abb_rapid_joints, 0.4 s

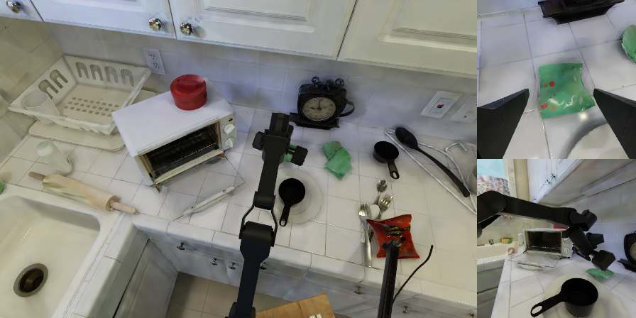R joints -26 133 126 -45 9 11, 522 -289 61, 47 -40 -79, -65 -76 0, 85. Camera -7 -6 820, 56 -12 -82, -23 -97 -1
MoveAbsJ [-26.4,133.3,126.1,-45.4,8.7,10.8], vmax, fine, tool0;
g_MoveTo 85.3;

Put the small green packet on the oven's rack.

MoveAbsJ [-26.9,132.7,124.3,-43.9,7.3,10.0], vmax, fine, tool0;
g_MoveTo 84.9;
